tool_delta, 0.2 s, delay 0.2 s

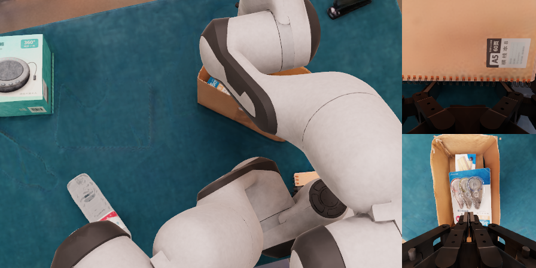R 108 1031 483, 0 100 0, -51 0 -86, 1. L 211 1243 179, -1 100 1, 8 1 -100, 85. Camera 1252, 0 95 30, 100 0 0

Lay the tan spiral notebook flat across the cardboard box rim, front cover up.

R500500500500500500499 L503503498498500499501
